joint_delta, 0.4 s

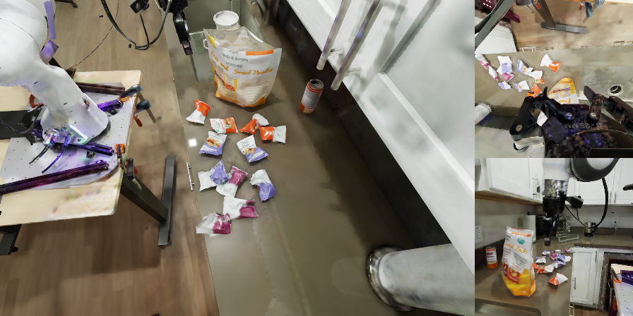R joints 3 -22 17 -150 -5 134 15, 407 111 242, 11 -15 -98, -13 98 -16, 88. Camera 512 -549 703, 4 47 -88, 100 -8 0

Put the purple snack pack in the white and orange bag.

R435615397534636503533500
